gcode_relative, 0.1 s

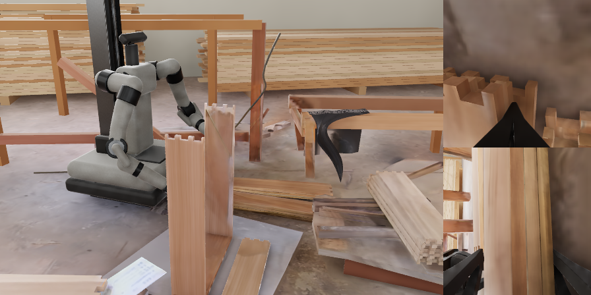R 396 -40 38, 48 80 -37, 0 -42 -91, 62. L 350 58 28, 0 -35 -94, 1 94 -35, 0. Camera 1016 -1583 901, -33 88 -34, 94 35 0

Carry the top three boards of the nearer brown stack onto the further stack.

T1 G91 G1 X0.0 Y-0.4 Z1.5 A0.6 B0.0 C-0.2 S61.9
T2 G91 G1 X-0.1 Y-1.0 Z-0.1
